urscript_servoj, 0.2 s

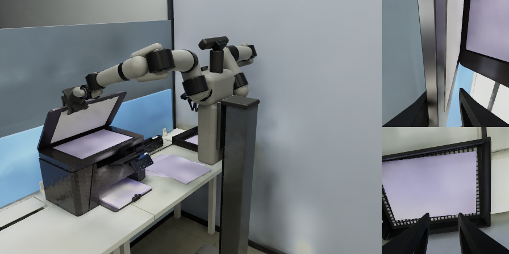R joints -58 84 -67 -107 8 19 -60, 420 -368 245, 2 9 -100, 98 -17 1, 31. L joints -68 106 -69 -110 4 -5 -22, 462 459 436, 75 2 -66, -66 -3 -75, 30. Torso joints 705. Base. Camera -738 1184 836, 57 -75 -34, -79 -61 0
servoj([-1.0075, 1.4588, -1.1673, -1.8736, 0.1317, 0.3381, -1.0471]) # right
rq_move(166) # right
servoj([-1.1849, 1.8556, -1.2032, -1.9277, 0.0642, -0.0872, -0.3861]) # left
rq_move(169) # left
set_torso([0.705])
set_base([0.000, 0.000, 0.0000])

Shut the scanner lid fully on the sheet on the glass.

rq_move(165) # right
servoj([-1.1714, 1.9233, -1.2938, -1.9820, 0.0131, -0.0988, -0.2573]) # left
rq_move(188) # left
